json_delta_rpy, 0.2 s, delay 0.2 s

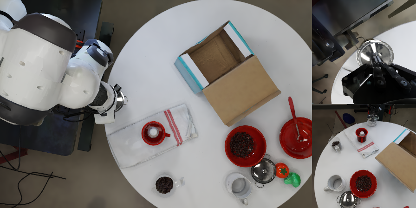R 284 -89 86, -1 0 -100, 50 86 0, 2. Camera 467 -125 1403, -1 4 -100, 98 18 0

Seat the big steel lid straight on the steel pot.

{"arm": {"position": {"x": 0.5, "y": 0.1, "z": -0.1}, "rotation": {"roll": 0.1, "pitch": 0.1, "yaw": -0.1}, "grip": 0.00}}
